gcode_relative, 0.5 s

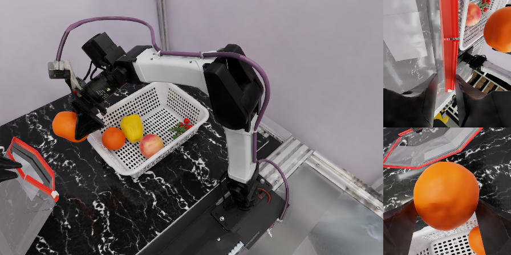R 378 -42 220, 17 90 -40, 95 -25 -17, 77. L 362 125 206, 5 -74 -67, 7 -67 74, 25. Camera -126 2 698, 48 -42 -77, -66 -75 0

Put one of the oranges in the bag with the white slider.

T1 G91 G1 X-1.5 Y48.7 Z-23.2 A1.5 B-3.1 C6.3 S59.6
T2 G91 G1 X0.3 Y0.0 Z0.4 A0.0 B0.0 C0.0 S0.0
